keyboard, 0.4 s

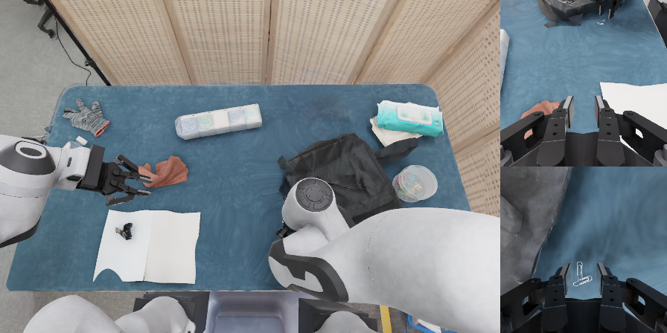R 114 816 133, 0 100 0, -69 0 -73, 32. L -294 691 214, 71 71 0, 0 0 -100, 26. Camera 853, -1 93 36, 100 1 0

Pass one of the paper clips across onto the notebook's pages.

R> d3 f9 q1 x7
